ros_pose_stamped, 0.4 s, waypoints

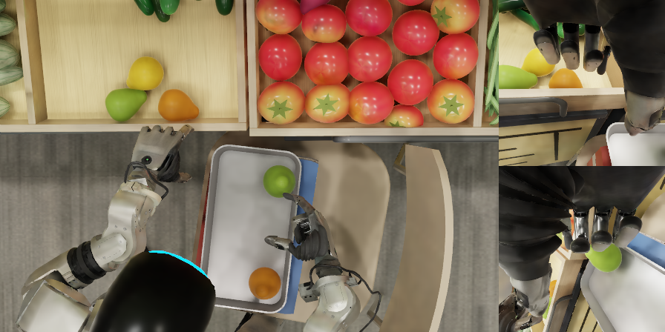R 183 -80 342, -19 96 -23, -86 -5 51, 68, tips -16 -67 142, -15 -155 136, 5 -90 98, 16 -92 90, 31 -98 80. L 221 117 326, -2 -33 -94, 93 33 -14, 68, tips -24 66 139, -23 152 133, -3 95 93, 11 99 86, 25 101 78. Camera 359 -71 1457, -10 7 -99, 39 -92 -10
right_pose: {position: {x: 0.1833, y: -0.0799, z: 0.3423}, orientation: {x: -0.448, y: 0.643, z: 0.569, w: 0.251}}
right_gripper: {position: 0.0683}
right_thumb: {thumb_x: -0.0157, thumb_y: -0.0672, thumb_z: 0.1423}
right_index: {index_x: -0.0154, index_y: -0.1552, index_z: 0.1363}
right_middle: {middle_x: 0.0046, middle_y: -0.0903, middle_z: 0.0985}
right_ring: {ring_x: 0.0163, ring_y: -0.0924, ring_z: 0.0903}
right_little: {little_x: 0.0313, little_y: -0.0978, little_z: 0.0803}
left_pose: {position: {x: 0.2209, y: 0.1173, z: 0.3260}, orientation: {x: 0.560, y: 0.812, z: -0.143, w: 0.084}}
left_gripper: {position: 0.0677}
left_thumb: {thumb_x: -0.0239, thumb_y: 0.0656, thumb_z: 0.1392}
left_index: {index_x: -0.0230, index_y: 0.1517, index_z: 0.1330}
left_middle: {middle_x: -0.0030, middle_y: 0.0953, middle_z: 0.0929}
left_ring: {ring_x: 0.0110, ring_y: 0.0994, ring_z: 0.0863}
left_little: {little_x: 0.0254, little_y: 0.1011, little_z: 0.0780}

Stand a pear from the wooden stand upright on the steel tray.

right_pose: {position: {x: 0.2022, y: -0.0453, z: 0.3505}, orientation: {x: -0.454, y: 0.621, z: 0.567, w: 0.294}}
right_gripper: {position: 0.0664}
right_thumb: {thumb_x: -0.0154, thumb_y: -0.0678, thumb_z: 0.1424}
right_index: {index_x: -0.0153, index_y: -0.1551, index_z: 0.1363}
right_middle: {middle_x: 0.0046, middle_y: -0.0903, middle_z: 0.0984}
left_pose: {position: {x: 0.2433, y: 0.2357, z: 0.3297}, orientation: {x: 0.342, y: 0.926, z: -0.157, w: 0.037}}
left_gripper: {position: 0.0716}
left_thumb: {thumb_x: -0.0238, thumb_y: 0.0659, thumb_z: 0.1392}
left_index: {index_x: -0.0229, index_y: 0.1515, index_z: 0.1330}
